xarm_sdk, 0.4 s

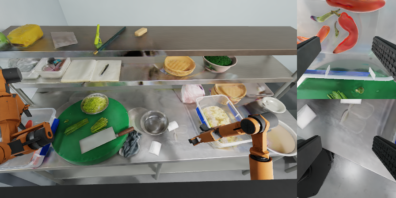R 387 -269 178, 34 18 -92, 46 -89 0, 72. L 502 650 163, -1 17 -99, 99 12 1, 72. Base. Camera 58 1 853, 66 -4 -75, -3 -100 2
right.set_servo_cartesian([387.1, -268.8, 178.4, -179.9, -22.5, 27.5])
right.set_gripper_position(846)
left.set_servo_cartesian([502.1, 650.0, 163.4, 179.3, -9.8, 96.7])
left.set_gripper_position(846)
base.move(0.0, 0.0, 0.0)

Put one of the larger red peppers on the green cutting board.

right.set_servo_cartesian([387.2, -268.9, 178.7, -180.0, -22.5, 27.5])
left.set_servo_cartesian([517.6, 650.6, 109.2, 179.5, -10.0, 96.2])
left.set_gripper_position(638)
base.move(-0.1, 0.0, 0.0)
